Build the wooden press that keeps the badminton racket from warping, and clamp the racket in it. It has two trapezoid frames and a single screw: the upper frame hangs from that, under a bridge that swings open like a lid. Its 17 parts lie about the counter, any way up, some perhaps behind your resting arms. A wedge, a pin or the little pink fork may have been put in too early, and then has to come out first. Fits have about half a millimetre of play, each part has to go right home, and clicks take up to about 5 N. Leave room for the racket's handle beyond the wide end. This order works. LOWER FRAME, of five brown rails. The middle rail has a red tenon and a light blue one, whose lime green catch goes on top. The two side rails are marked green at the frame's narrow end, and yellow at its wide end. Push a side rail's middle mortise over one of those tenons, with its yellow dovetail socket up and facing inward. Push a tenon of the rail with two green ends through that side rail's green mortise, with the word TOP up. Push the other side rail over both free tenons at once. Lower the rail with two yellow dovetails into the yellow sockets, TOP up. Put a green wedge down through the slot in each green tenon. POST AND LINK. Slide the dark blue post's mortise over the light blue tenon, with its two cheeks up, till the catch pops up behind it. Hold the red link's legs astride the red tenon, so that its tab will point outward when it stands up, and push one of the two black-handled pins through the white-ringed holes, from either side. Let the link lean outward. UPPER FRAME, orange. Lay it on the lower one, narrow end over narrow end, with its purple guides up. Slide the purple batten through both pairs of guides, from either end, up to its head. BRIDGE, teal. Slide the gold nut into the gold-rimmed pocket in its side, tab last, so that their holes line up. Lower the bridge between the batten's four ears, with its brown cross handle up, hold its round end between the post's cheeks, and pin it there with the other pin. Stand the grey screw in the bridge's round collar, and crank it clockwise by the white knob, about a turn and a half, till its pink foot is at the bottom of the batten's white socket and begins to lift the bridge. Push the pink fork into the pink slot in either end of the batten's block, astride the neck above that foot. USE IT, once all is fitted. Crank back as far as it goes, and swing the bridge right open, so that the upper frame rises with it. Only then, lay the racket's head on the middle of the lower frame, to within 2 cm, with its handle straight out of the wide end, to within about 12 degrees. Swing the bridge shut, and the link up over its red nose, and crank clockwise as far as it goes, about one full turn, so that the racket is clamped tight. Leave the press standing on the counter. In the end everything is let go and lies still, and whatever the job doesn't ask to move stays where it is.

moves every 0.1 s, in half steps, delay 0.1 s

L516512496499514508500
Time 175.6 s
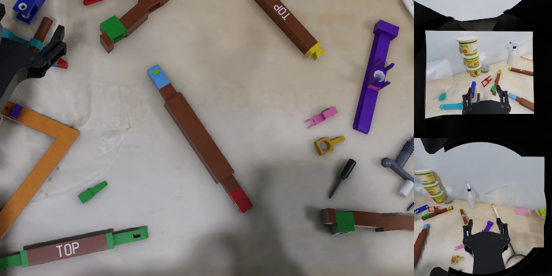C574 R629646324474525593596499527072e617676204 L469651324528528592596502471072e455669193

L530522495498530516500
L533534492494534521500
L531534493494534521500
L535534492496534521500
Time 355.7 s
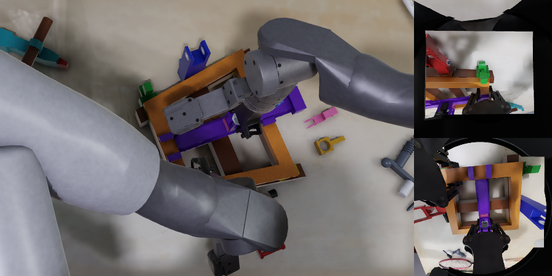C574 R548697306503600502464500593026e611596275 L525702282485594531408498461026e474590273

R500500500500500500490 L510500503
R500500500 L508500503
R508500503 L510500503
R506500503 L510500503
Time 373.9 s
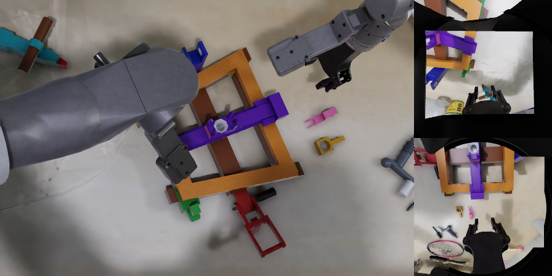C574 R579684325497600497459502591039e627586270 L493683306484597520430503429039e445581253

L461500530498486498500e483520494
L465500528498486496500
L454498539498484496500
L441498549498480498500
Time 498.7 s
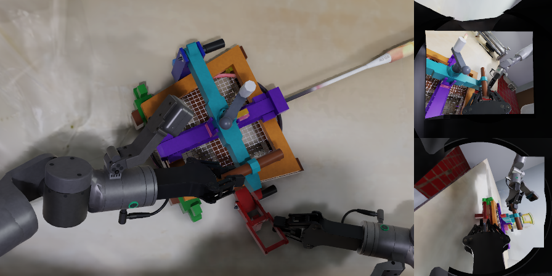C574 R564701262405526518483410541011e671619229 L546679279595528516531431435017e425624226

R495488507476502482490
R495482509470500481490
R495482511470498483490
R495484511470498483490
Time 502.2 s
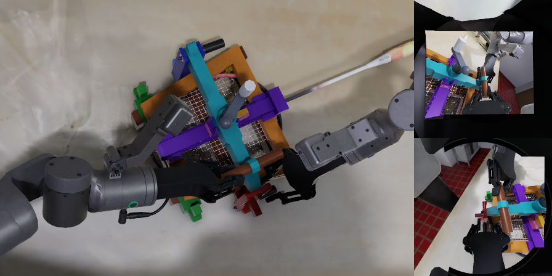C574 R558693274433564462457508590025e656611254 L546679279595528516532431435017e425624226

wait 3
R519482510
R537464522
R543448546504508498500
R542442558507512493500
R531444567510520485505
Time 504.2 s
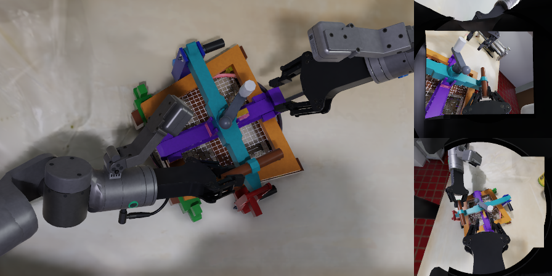C574 R554665307433573488483500599032e652601258 L546679279595528516532431435017e425624226

R475486511
R479490508502500504500
R483490508
R487492505500498504500
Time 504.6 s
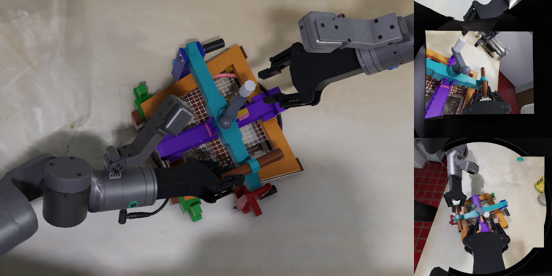C574 R550663309432572489482499598032e649601260 L546679279595528516532431435017e425624226

R487492505
R487494505
R487492505500500504500
R490494503
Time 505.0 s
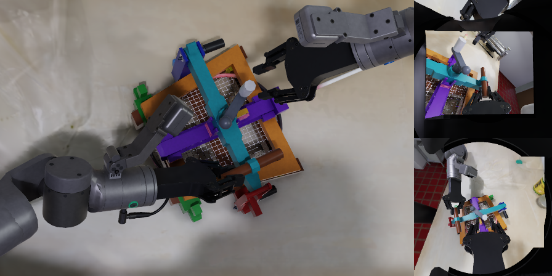C574 R547661310430571488482498598032e648601261 L546679279595528516532431435017e425624226

R494496503
R496498500
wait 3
R492512499
R490522499
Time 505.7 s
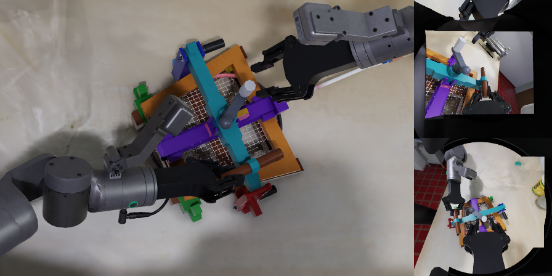C574 R546661311430570489482498598032e647601262 L546679279595528516532431435017e425624226

R490526497
R496516500
R496514500
R496514500
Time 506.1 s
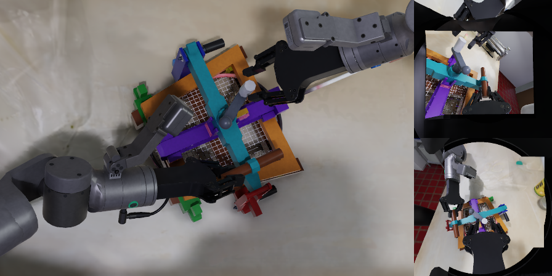C574 R544665310429570488482498598032e646603262 L546679279595528516532431435017e425624226

R496516498
R498516498
R496516500
R496516500
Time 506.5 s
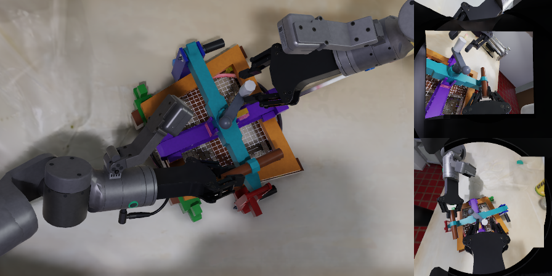C574 R543667310429570488482498598032e646604263 L546679279595528516532431435017e425624226

R498510500
R500506500500498498475
R502502502500500498475
R502502500500500500484
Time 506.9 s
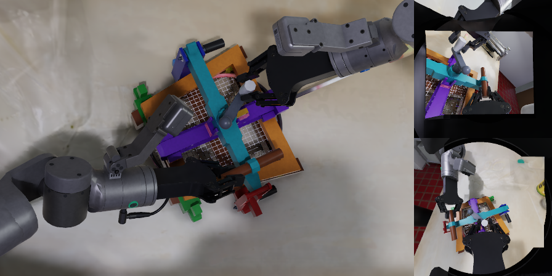C574 R543669310430570488481498598021e645604263 L546679279595528516532431435017e425624226

R502500502500500500490
R502500502500500500490
R502500502500500500490
hold
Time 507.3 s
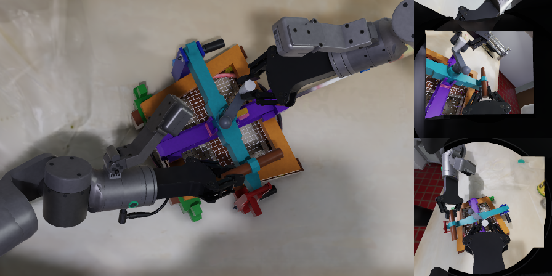C574 R543669310430570488481498598018e645604263 L546679279595528516532431435017e425624226

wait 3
R511502491 L498500498
R522502480
R523502467
R518502464 L498498498
R508500461 L498496496
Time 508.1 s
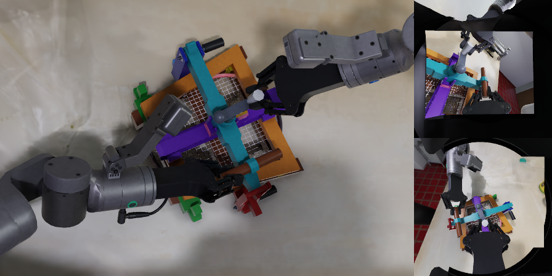C574 R546669306430570488481498598018e649604260 L545679279595528516532431435017e424623226

R502500460 L498496496
R494500460498500498490 L500496498
R488500461 L502496500
R478500462 L502494500
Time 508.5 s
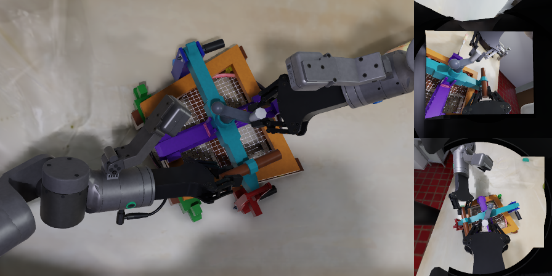C574 R546669299430570488482499598018e653604257 L545679279594528516532431435017e424623226

R472500465e498514502 L502494500
R465500472e491516509 L502492500
R459498476498498500490 L502492500
R456498485 L502492498
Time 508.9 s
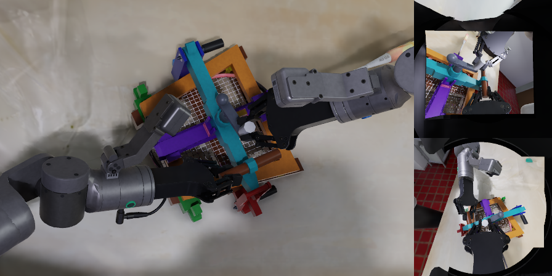C574 R542669294430571488482499598018e652605258 L545679279594529516532431435017e424623226

R455500493 L504492498
R456500503 L504492498
R459500512 L504492498
R464502520 L504494498
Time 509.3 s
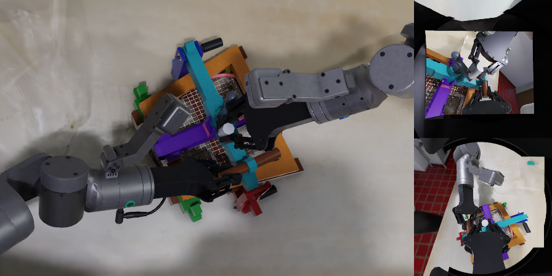C574 R534669293431571487481500598018e647606262 L545678279594529517532431435017e424623225

R469502527 L504496496
R477502533 L504496498
R484504536e472516517 L504496498
R494504539e475518513 L502498498
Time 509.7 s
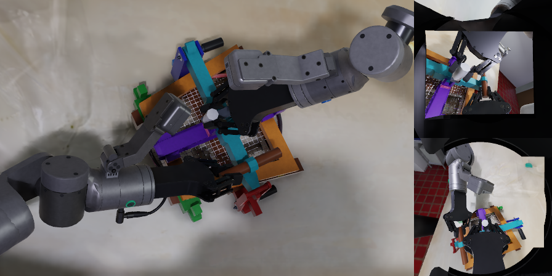C574 R528669299430571487481500598018e641607266 L545678279594528517532431435017e424623225

R500504538
R501504524
R506506517
R508504517
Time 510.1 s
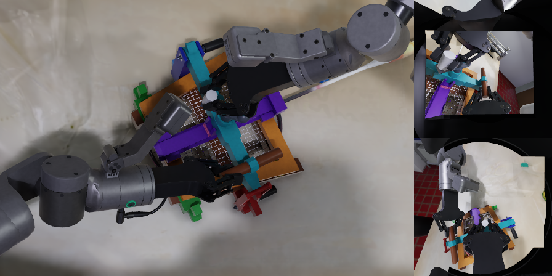C574 R528669306430570487482500598018e638609267 L545678279594528516532431435017e424623225

R510504519
R505504512
R507504505
R509504505
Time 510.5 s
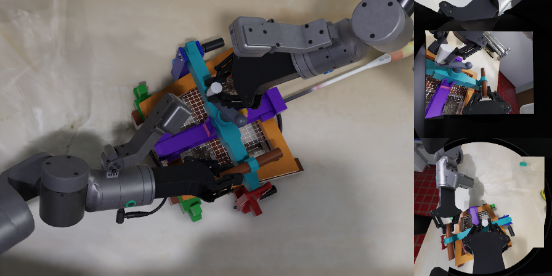C574 R530669309430570487482500598018e638608268 L545678279594528516532431435017e424623225

R511504507498500498504
R513504507
R511504505500498500490
R511504505
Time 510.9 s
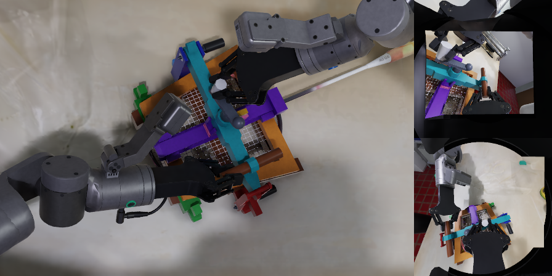C574 R532669310430570486481500598018e638608268 L545677279595528516532431435017e424623225

R506504503
R502504500
R500504500
hold
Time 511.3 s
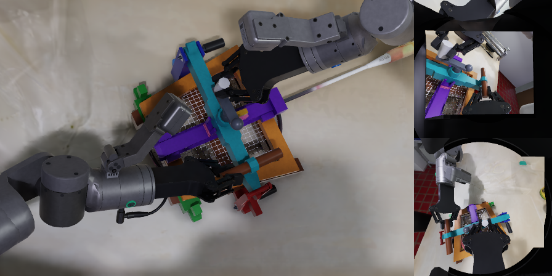C574 R533670311430570486481500598018e638608267 L545678279595528516532431435017e424623225

R500504500
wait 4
R515502504
R529502509
R541502508
R542502499
R537502492
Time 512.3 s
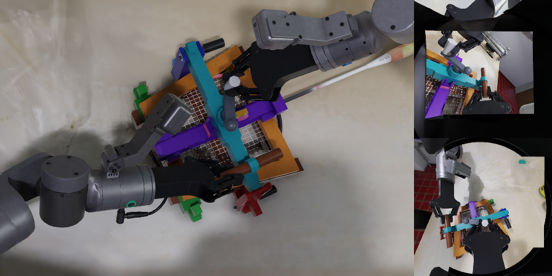C574 R538670311430570486481500598018e641608266 L545678279595528516532431435017e424623226

R531502487
R527502487
R517502490
R513502491
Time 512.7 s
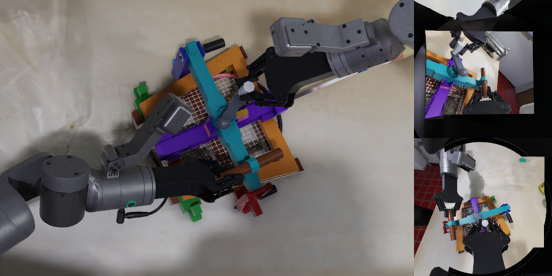C574 R543670310430570487481500598018e645608263 L545677279595528516532431435017e424623226

R513502489
R515502486
R513502487
R512502485
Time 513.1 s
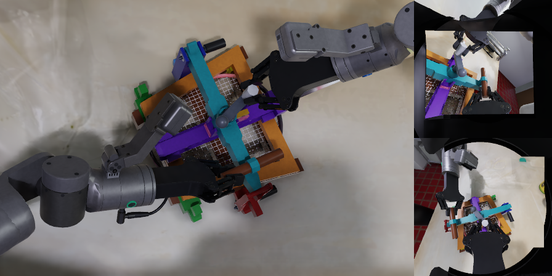C574 R544670309430570487481499598018e647608262 L545677279595528516531431435017e424623226

R510502485
R508502483
R505502487
R503502490
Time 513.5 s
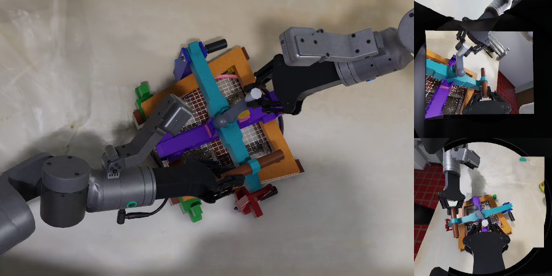C574 R545670307430570488482499598018e648608261 L545677279595528516531431435017e424623226

R503502490
R503502490
R503502490
R503502490
R503502490
R503502490
R503502490
R503502490
R503502490
R503502490
R503502490
R501502494498500498514 L500500500500500500514
R500500500500500500508 L500500500500500500508
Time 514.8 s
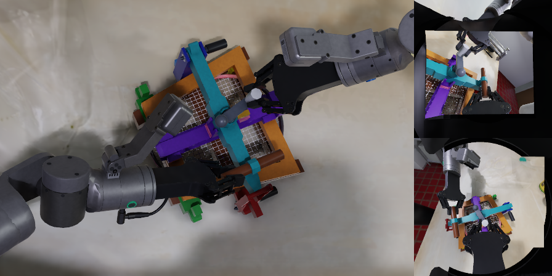C574 R546670307430570488482499598019e648608261 L545677279595528516531431435018e424623226

R498498500500498502511 L500498500500500500511
R496494500500498502505 L504492498500502498505
R496494496 L506492497
R496492496 L506490497
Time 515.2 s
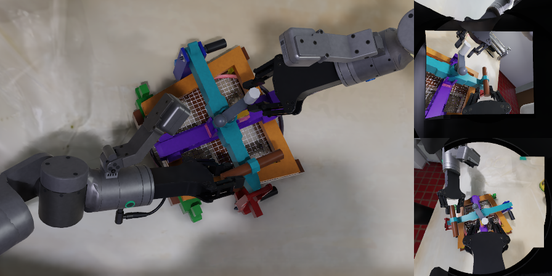C574 R546671308430571488482499598030e648608261 L545678279594529516532431436029e424623225

R496492496 L504492498
R496492496 L504494498
R498494496 L502496500
R518474500 L475486495
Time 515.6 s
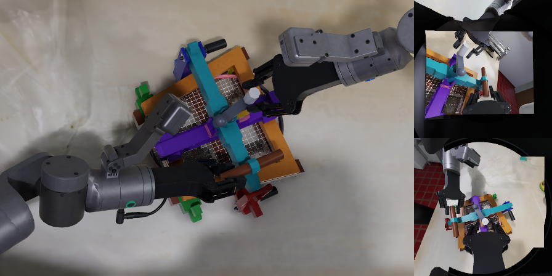C574 R546671308430571487481499598031e648607261 L545678279595528516532431435030e424622225

R537456506 L451478491
R542450514 L443482494
R523470508 L465490496
R525452507 L461468494
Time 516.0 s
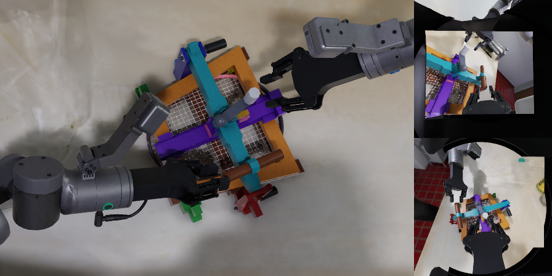C574 R551664308430570487481499598031e651604259 L537674278595528516531430435030e421617219

R535426506 L447442490
R525442511 L462456498
R509480507 L488486501
hold
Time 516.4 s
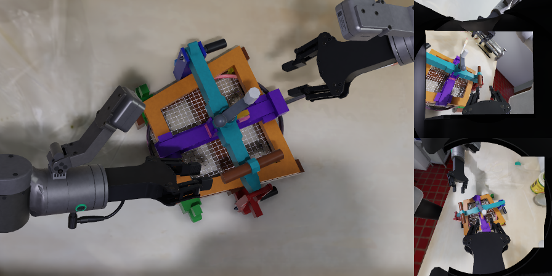C574 R556654309430570487481499598031e653601257 L530666276595528516531431435030e420611212

hold
hold
hold
hold
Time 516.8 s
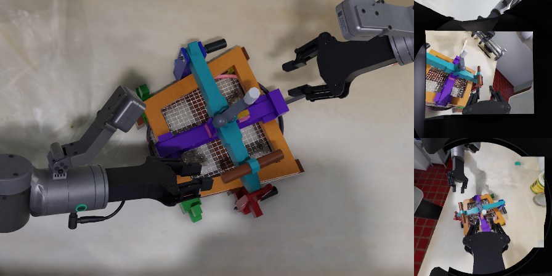C574 R556654309430570487481499598031e653601256 L530666276595528516531431435030e420611212

hold
hold
hold
hold
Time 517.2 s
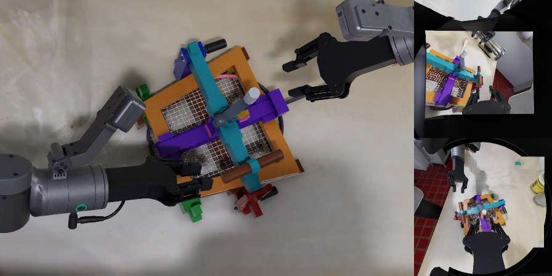C574 R556654309430570487481499598031e654601256 L530666276595528516531431435030e420611212

hold
hold
hold
hold
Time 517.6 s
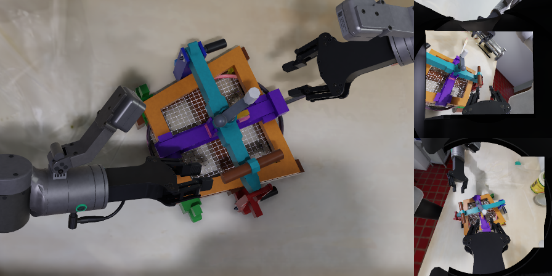C574 R556654309430570487481499598031e654601256 L530666276595528516531431435030e420611212

done
